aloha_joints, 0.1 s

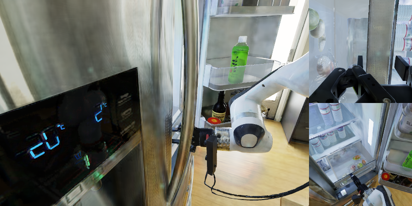R joints -3 -1 -14 -148 140 123 -70, 598 -62 162, 95 27 -12, 12 3 99, 54. Camera 321 450 581, 52 -74 -42, -82 -57 -3
[-0.044, -0.012, -0.248, -2.575, 2.441, 2.154, -1.219, 0.62]

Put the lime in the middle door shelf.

[-0.051, -0.137, -0.250, -2.628, 2.356, 2.266, -1.177, 0.62]
